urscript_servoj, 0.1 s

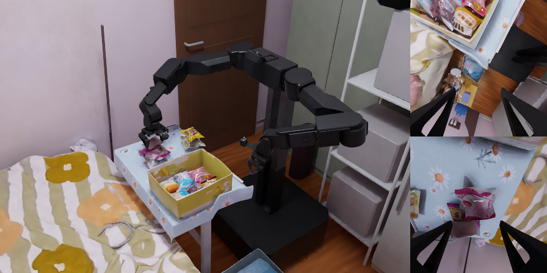R joints -81 22 98 -48 -52 68 50, 554 -182 137, 1 -3 -100, 99 17 1, 90. L joints 76 -78 -94 118 73 -19 -60, 307 299 198, 12 -23 -97, -88 -47 0, 84. Camera 1211 1250 1241, -46 -68 -56, -83 56 0
servoj([-1.4102, 0.3766, 1.7113, -0.8353, -0.9056, 1.1827, 0.8743]) # right
rq_move(24) # right
servoj([1.3200, -1.3585, -1.6424, 2.0668, 1.2765, -0.3393, -1.0435]) # left
rq_move(42) # left

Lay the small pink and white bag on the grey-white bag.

servoj([-1.4232, 0.6177, 1.7089, -1.1077, -1.0400, 1.0678, 0.9902]) # right
rq_move(22) # right
rq_move(38) # left
